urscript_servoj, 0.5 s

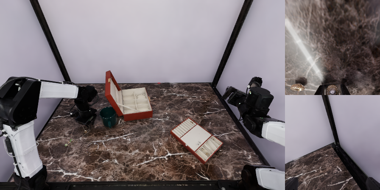R joints 0 59 26 23 15 18, 354 -463 223, 93 -31 -18, -35 -90 -25, 96. L joints -17 110 71 -51 0 -87, 325 300 15, -1 0 -100, 94 -35 0, 24. Camera -166 5 652, 76 0 -65, -1 -100 0
servoj([0.0005, 1.0254, 0.4552, 0.3969, 0.2610, 0.3060]) # right
rq_move(0) # right
servoj([-0.3012, 1.9245, 1.2456, -0.8830, -0.0073, -1.5173]) # left
rq_move(192) # left

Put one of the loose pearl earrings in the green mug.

servoj([-0.2994, 1.9251, 1.2315, -0.8732, -0.0007, -1.5269]) # left
rq_move(235) # left
